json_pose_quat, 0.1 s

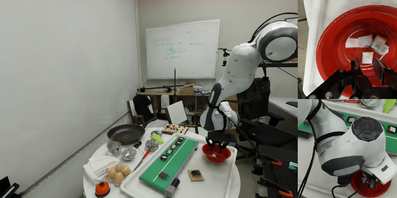R 433 -157 53, 2 -12 -99, 98 21 -1, 30. Camera 331 745 604, 53 -81 -24, -84 -54 -4
{"arm": {"position": [0.433, -0.157, 0.053], "rotation": [0.044, 0.628, 0.776, -0.042], "gripper": 0.030}}

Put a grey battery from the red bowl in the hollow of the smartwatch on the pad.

{"arm": {"position": [0.442, -0.160, 0.045], "rotation": [0.046, 0.637, 0.768, -0.041], "gripper": 0.031}}
